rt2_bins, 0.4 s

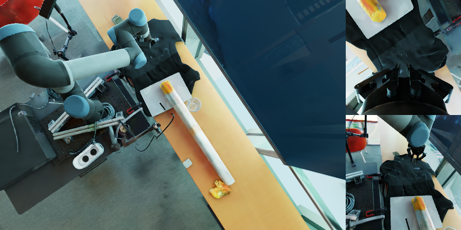R 506 136 196, 0 0 -100, -81 58 0, 20. Camera 367 -390 1302, 5 8 -100, 85 -53 0

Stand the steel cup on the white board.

0 89 43 136 128 128 47 196
